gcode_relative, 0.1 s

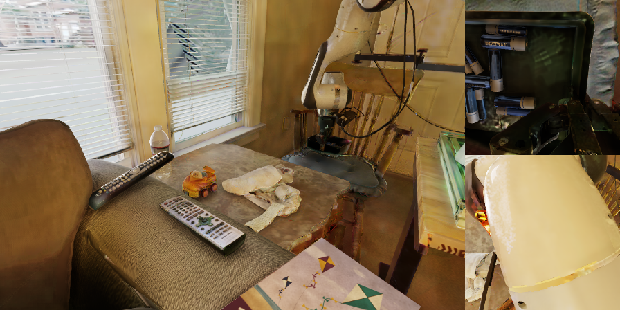R 468 -376 11, 1 -11 -99, 14 98 -10, 5. Camera 218 799 460, 49 -77 -40, -84 -54 1

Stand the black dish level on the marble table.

G91 G1 X1.3 Y2.4 Z2.8 A0.0 B0.1 C0.0 S0.2
